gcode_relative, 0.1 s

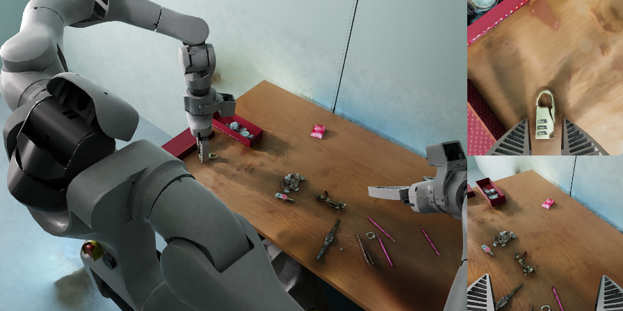R 494 -307 232, 41 58 -70, 82 -58 0, 119. L 421 232 19, -1 0 -100, -55 -83 1, 36. Camera -224 -457 983, 52 46 -72, 66 -75 0

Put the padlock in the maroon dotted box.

T1 G91 G1 X0.0 Y0.0 Z0.0 A0.0 B0.0 C0.0 S119.9
T2 G91 G1 X-0.4 Y-0.4 Z0.3 A0.0 B0.0 C0.0 S38.2
